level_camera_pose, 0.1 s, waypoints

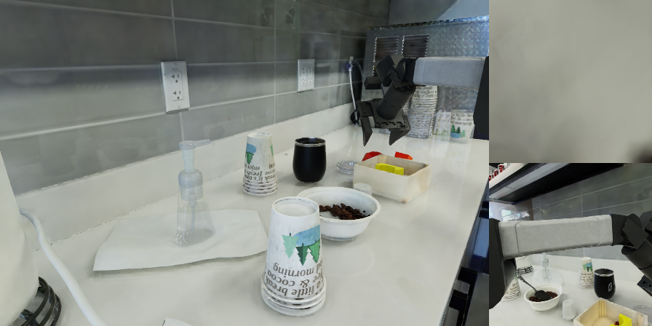R 384 233 881, -2 71 70, 100 0 2, 74. Camera 315, -1 31 95, 100 3 0
R596558470498571570600500502074

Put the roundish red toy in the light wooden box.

R595565472494572569600500509074
